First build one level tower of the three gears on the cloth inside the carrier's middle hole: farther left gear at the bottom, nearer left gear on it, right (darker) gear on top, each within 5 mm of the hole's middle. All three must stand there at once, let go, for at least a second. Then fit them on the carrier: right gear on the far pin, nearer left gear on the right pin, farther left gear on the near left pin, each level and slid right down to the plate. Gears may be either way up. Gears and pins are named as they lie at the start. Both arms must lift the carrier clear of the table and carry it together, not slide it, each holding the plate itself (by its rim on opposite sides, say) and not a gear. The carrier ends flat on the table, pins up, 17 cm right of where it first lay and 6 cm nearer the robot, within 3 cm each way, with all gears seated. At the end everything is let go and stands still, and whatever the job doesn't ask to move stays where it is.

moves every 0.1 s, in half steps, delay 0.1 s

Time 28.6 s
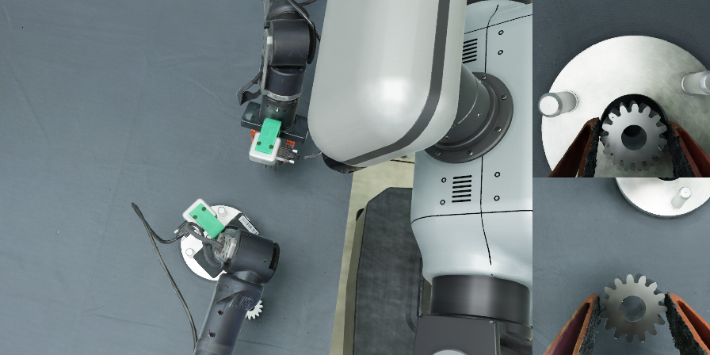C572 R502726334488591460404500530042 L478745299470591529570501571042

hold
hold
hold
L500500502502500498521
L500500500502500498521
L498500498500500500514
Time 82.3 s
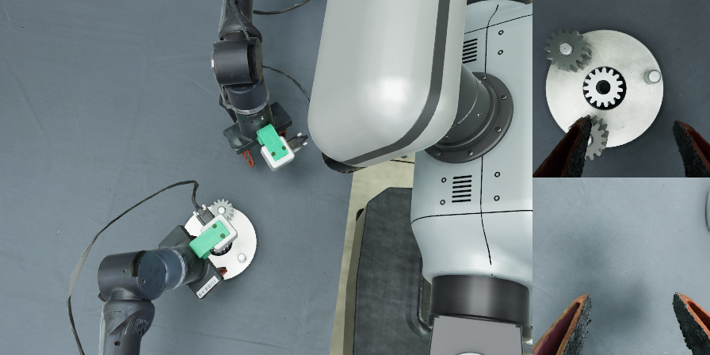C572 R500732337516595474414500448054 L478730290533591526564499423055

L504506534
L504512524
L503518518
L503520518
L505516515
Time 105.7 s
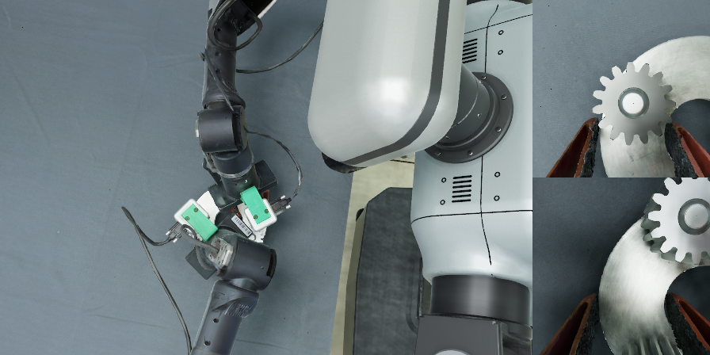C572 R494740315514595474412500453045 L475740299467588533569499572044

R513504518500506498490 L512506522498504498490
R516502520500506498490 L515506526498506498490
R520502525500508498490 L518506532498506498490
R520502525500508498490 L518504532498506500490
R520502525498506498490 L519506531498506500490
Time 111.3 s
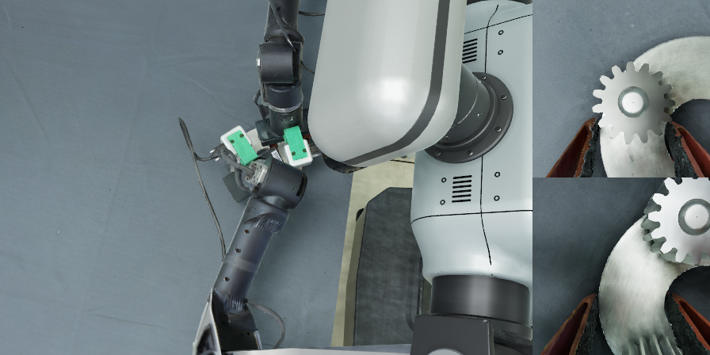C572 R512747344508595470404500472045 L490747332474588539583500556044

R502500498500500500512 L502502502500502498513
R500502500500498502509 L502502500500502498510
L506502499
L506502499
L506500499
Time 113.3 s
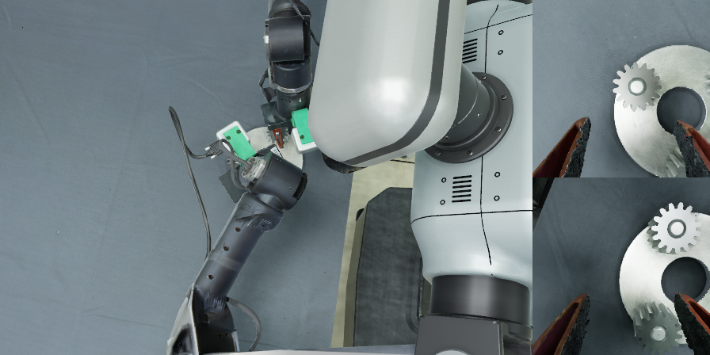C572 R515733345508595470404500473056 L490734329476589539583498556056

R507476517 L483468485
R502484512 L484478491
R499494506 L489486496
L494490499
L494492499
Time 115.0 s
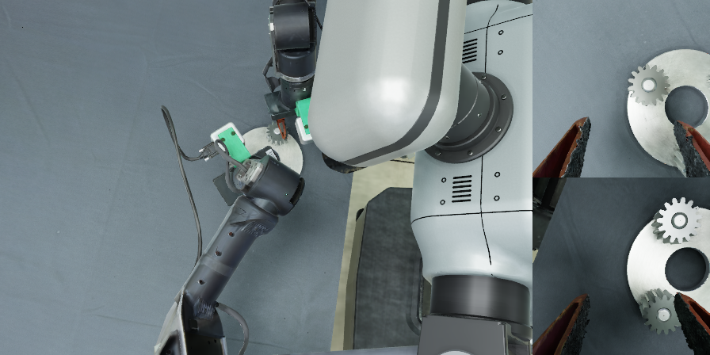C572 R516729348508595470404500473056 L488730326474588539583499556056

hold
hold
hold
hold
hold
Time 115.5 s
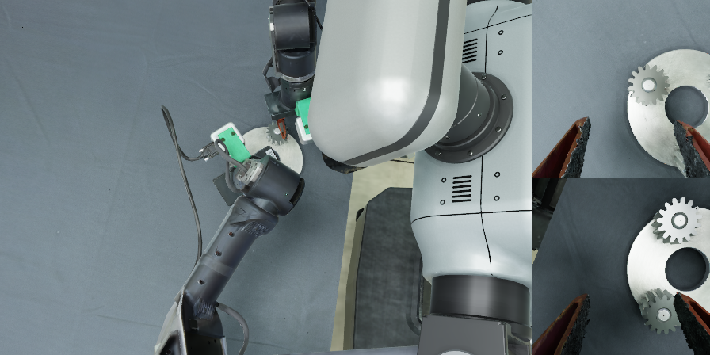C572 R516729348508595470404500473056 L488730326474588539583499556056

hold
hold
hold
hold
hold
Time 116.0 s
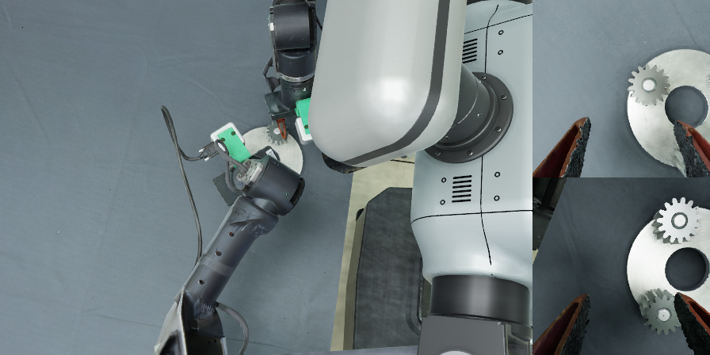C572 R516729348508595470404500473056 L488730326474588539583499556056

done
